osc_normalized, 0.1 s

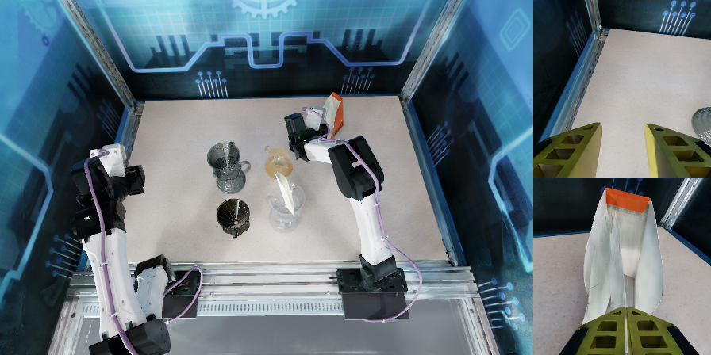R 542 -213 79, 72 -60 -35, -53 -80 29, 0. L 249 372 268, 81 15 -57, 17 -98 0, 35. Camera -157 -12 941, 49 2 -87, -1 -100 -2

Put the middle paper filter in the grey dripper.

[0.001, 0.001, 0.007, 0.003, -0.007, -0.001, 1.00, 0.000, 0.000, 0.000, 0.000, 0.000, 0.000, 0.23]
